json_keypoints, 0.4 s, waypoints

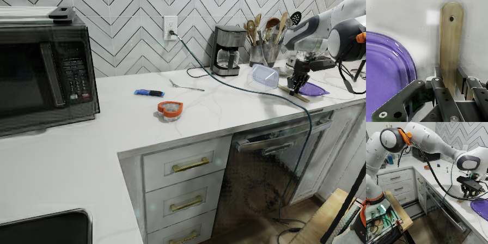R 524 -515 13, -1 -1 -100, 21 98 -1, 25. Camera 65 593 466, 65 -55 -53, -62 -78 5
{"arm": {"points": [525.3, -514.3, 132.9, 518.9, -536.8, 13.1, 528.2, -493.2, 12.8]}}

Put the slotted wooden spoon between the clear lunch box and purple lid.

{"arm": {"points": [526.7, -512.9, 131.0, 524.2, -522.1, 10.9, 528.0, -502.4, 11.0]}}
